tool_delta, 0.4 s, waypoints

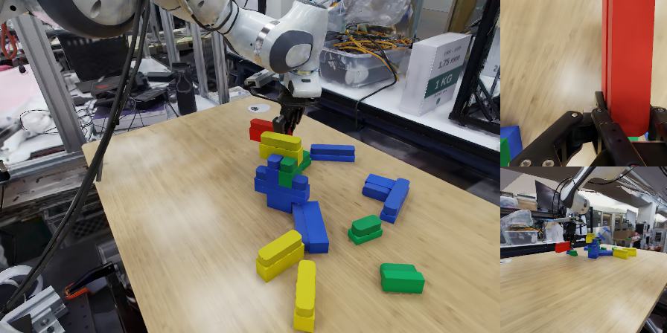R 72 411 758, -15 98 14, 58 -2 81, 32. Camera 494, -4 55 83, 100 6 0

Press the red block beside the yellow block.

R456408353504502494486
